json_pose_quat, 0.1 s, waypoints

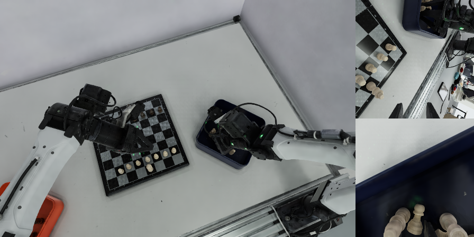R 311 -229 19, 47 20 -86, 24 -97 -10, 26. L 318 11 162, -36 -66 -66, -42 -52 74, 25. Camera 127 -12 771, 36 -14 -92, -36 -93 0
{"right": {"position": [0.311, -0.229, 0.019], "rotation": [0.078, -0.959, -0.106, -0.252], "gripper": 0.026}, "left": {"position": [0.318, 0.011, 0.162], "rotation": [0.403, 0.868, -0.279, -0.077], "gripper": 0.025}}

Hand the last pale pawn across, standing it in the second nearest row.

{"right": {"position": [0.313, -0.229, 0.020], "rotation": [0.080, -0.958, -0.110, -0.252], "gripper": 0.025}, "left": {"position": [0.319, 0.010, 0.162], "rotation": [0.402, 0.868, -0.280, -0.077], "gripper": 0.026}}
